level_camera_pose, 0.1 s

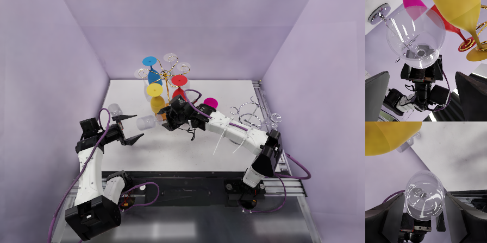R -98 611 382, -52 70 49, 33 69 -64, 56. L -215 616 345, 69 37 62, -28 -65 71, 91. Camera 858, 0 86 51, 100 0 0
R476653346448570549533569436056 L446654336569537562472435571091

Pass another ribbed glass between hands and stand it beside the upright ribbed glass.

R476653345447570549533570436045
